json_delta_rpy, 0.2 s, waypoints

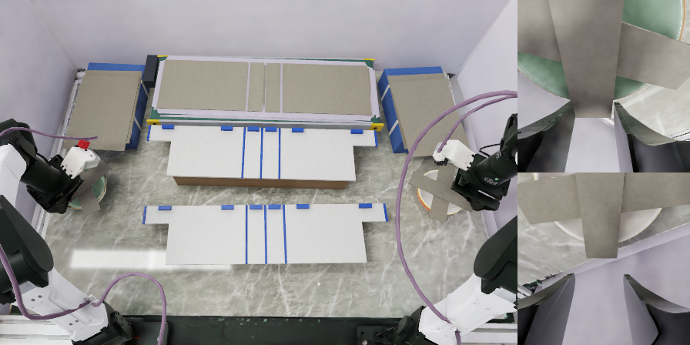R 314 -489 114, 4 8 -100, 89 -46 0, 53. L 298 489 69, 7 -7 -99, -67 -74 1, 41. Camera 6 6 914, 41 1 -91, 2 -100 0

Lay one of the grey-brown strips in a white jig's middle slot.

{"right": {"grip": 0.63}, "left": {"position": {"x": 1.5, "y": 1.5, "z": 2.1}, "rotation": {"roll": 0.5, "pitch": -0.4, "yaw": -0.1}}}
